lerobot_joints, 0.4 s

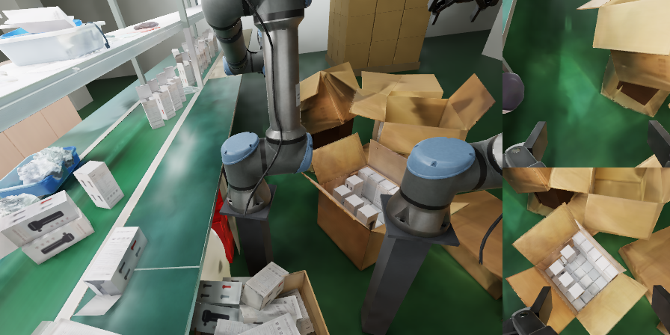R joints -73 -53 -111 -77 82 15, 367 -312 1174, 50 1 -87, -1 -100 -2, 87. L joints -74 -96 -120 -11 86 1, 632 275 973, 67 12 -73, 21 -98 3, 88. Camera -565 2 1326, 75 30 -59, 27 -95 -13
{"right_j1.pos": -72.8, "right_j2.pos": -52.7, "right_j3.pos": -111.2, "right_j4.pos": -77.2, "right_j5.pos": 82.2, "right_j6.pos": 15.3, "right_grip.pos": 100, "left_j1.pos": -73.8, "left_j2.pos": -95.9, "left_j3.pos": -120.1, "left_j4.pos": -11.0, "left_j5.pos": 86.0, "left_j6.pos": 0.8, "left_grip.pos": 100}

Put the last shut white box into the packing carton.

{"right_j1.pos": -72.8, "right_j2.pos": -52.7, "right_j3.pos": -111.2, "right_j4.pos": -77.2, "right_j5.pos": 82.2, "right_j6.pos": 15.3, "right_grip.pos": 100, "left_j1.pos": -69.1, "left_j2.pos": -87.8, "left_j3.pos": -126.2, "left_j4.pos": -10.3, "left_j5.pos": 81.8, "left_j6.pos": 7.4, "left_grip.pos": 100}
